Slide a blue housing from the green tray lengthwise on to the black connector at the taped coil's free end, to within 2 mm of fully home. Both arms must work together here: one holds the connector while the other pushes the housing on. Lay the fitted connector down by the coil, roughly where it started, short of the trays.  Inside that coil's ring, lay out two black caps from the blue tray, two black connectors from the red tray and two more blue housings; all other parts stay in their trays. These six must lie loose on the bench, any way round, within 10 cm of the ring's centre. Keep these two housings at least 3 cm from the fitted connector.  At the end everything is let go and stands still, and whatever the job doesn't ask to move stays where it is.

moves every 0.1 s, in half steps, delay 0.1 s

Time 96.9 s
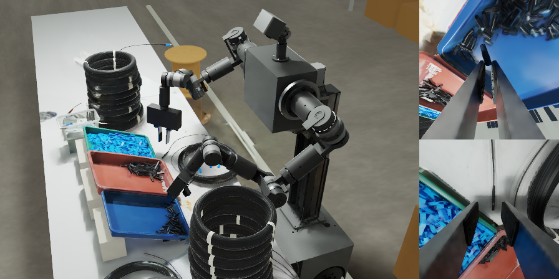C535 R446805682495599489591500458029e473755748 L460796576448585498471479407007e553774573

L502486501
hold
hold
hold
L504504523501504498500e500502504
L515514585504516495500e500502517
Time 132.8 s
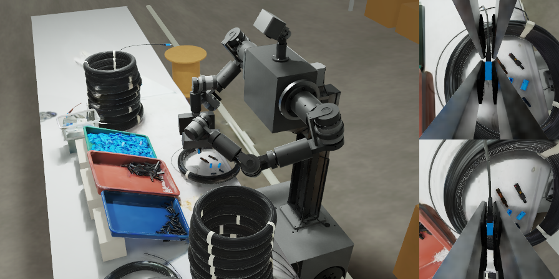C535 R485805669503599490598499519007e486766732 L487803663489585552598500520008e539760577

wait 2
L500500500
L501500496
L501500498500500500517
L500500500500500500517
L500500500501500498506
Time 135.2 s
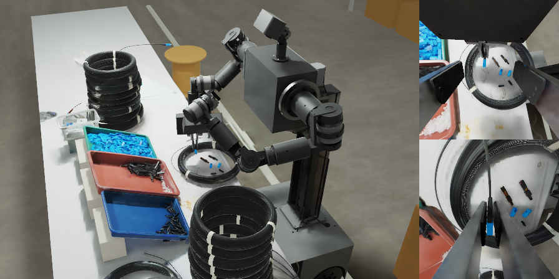C535 R472806672501599489600499495007e483764736 L489777653490584553598499519068e533749570

R318500582497582503493e453462574
R423496540499534502493e482482532
R484498509500506500493
hold
hold
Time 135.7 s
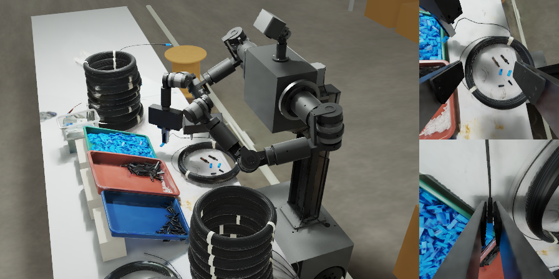C535 R448806683495599489591500459007e476759747 L489777653490584553598499519068e533749570

hold
R501512498
R501524498
R502530501
R499530502
R500524500
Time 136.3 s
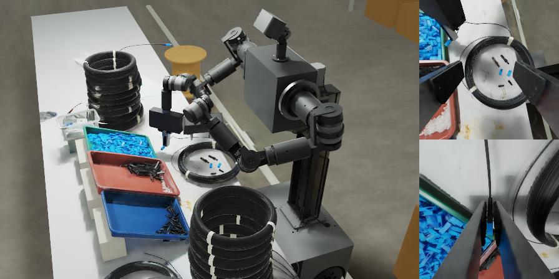C535 R448811682495599488592500460007e477761747 L489777653490584553598499519068e533749570

R500524500
R502528501e515518499
R502528501e515518499
R500528500
R500524500
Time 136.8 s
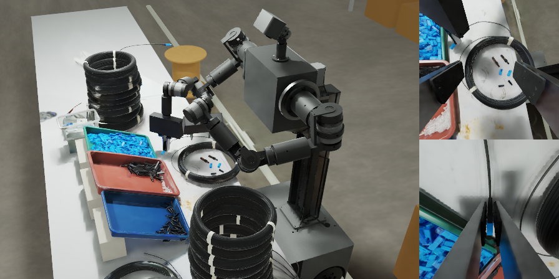C535 R448819683495599489591500459007e480765748 L489777653490584553598499519068e533749570

R500518500
R499512502
R499506502500502500514
R500502500500502500513
R500500500500500500505
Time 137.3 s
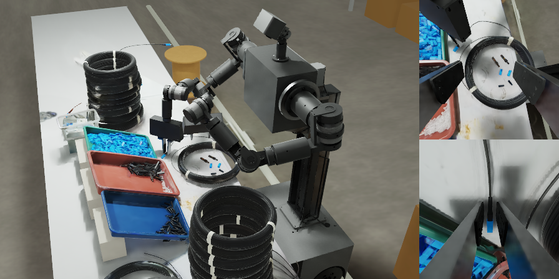C535 R448821683495599489591500459020e480765748 L489777653490584553598499519068e533749570

hold
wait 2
R500460500
R500420500
R498408499
R501406498
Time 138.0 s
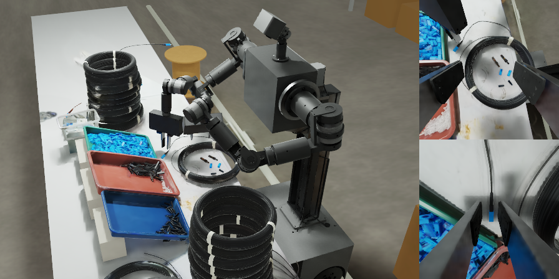C535 R448809683495599489591500458020e477761746 L489777653490584553598499519068e533749570

R501406498499500502540
R498408499499500502540
R498448499500500500516e492482476
R498486499e504500484
hold
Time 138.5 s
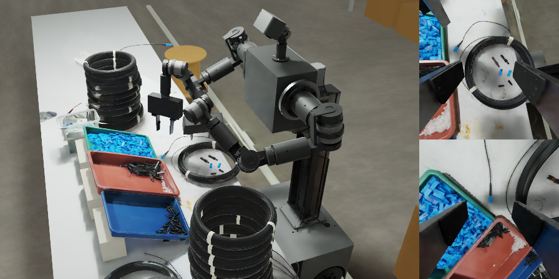C535 R448791682495599488591500459060e473754741 L489777653490584553598499519068e533749570

hold
hold
hold
hold
hold
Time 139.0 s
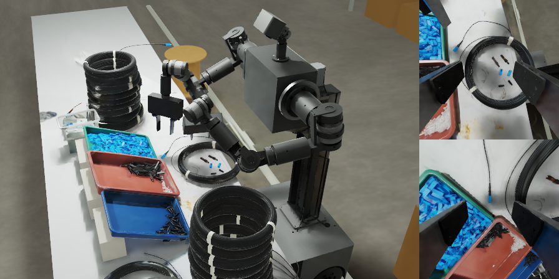C535 R448791682495599488591500459060e473754741 L489777653490584553598499519068e533749570

hold
hold
hold
hold
hold
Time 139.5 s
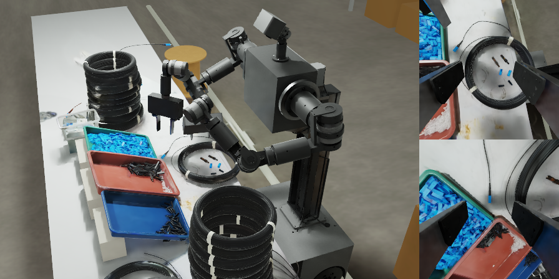C535 R448791682495599488591500459060e473754741 L489777653490584553598499519068e533749570

hold
hold
hold
hold
hold
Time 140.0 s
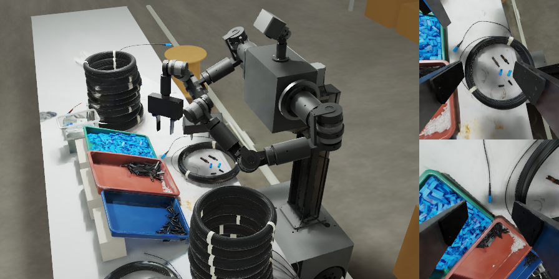C535 R448791682495599488591500459060e473754741 L489777653490584553598499519068e533749570

done
